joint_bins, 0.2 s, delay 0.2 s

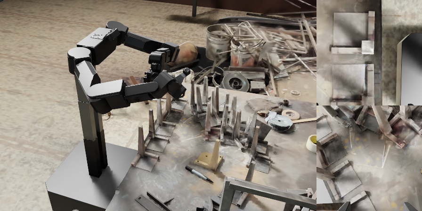R joints -86 45 66 -59 -111 39 83, 561 -252 407, 17 68 -71, 85 -47 -25, 39. L joints 72 -12 -69 103 75 -4 -85, 368 -89 290, 5 -43 -90, -100 -3 -5, 63. Camera 923 -1520 1234, -29 77 -56, 94 35 0

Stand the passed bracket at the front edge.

128 128 128 128 128 128 128 102 128 128 128 128 128 128 128 164
